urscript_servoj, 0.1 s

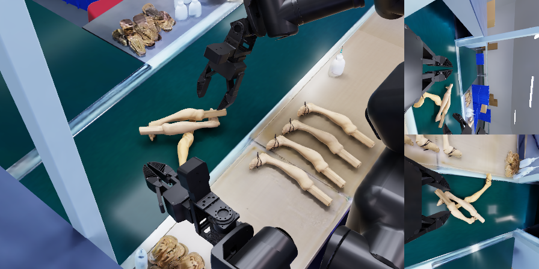R joints -112 -34 127 -80 -61 17 45, 571 -110 99, 11 47 -88, 99 -3 11, 62. L joints 1 9 9 -158 15 76 -4, 476 222 220, 96 -15 -22, -16 -99 -3, 5. Camera 26 593 1025, 41 -49 -77, -78 -63 -1
servoj([-1.9495, -0.5949, 2.2082, -1.4028, -1.0633, 0.3000, 0.7890]) # right
rq_move(88) # right
servoj([0.0108, 0.1630, 0.1518, -2.7647, 0.2605, 1.3231, -0.0654]) # left
rq_move(242) # left

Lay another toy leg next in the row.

servoj([-1.9123, -0.5816, 2.1130, -1.3801, -1.1481, 0.4816, 0.7460]) # right
rq_move(87) # right
